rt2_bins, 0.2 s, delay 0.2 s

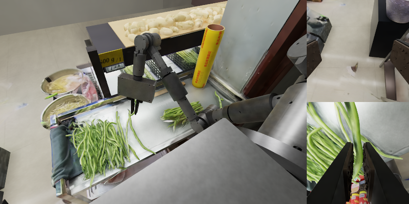R 466 -174 139, -12 26 -96, -73 -68 -9, 9. L 438 455 -15, 79 3 -61, 2 -100 -2, 78. Base. Head -32 49. Camera 74 -32 661, 56 -35 -75, -53 -85 0

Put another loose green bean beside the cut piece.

0 101 37 126 121 121 113 240 128 128 128 128 128 128 1 128 128 128 128 128
